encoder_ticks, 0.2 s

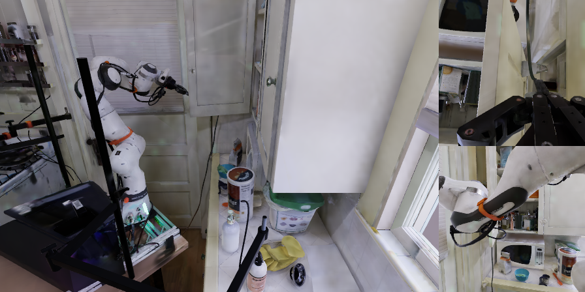R joints -45 -25 78 -111 -38 118 88, 547 256 469, 64 -57 -52, 63 77 -8, 0. Camera -361 -999 892, 60 65 -46, 73 -68 0
1535,1760,2938,782,1616,3386,3044,0

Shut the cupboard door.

1514,1754,2955,781,1596,3387,3067,0
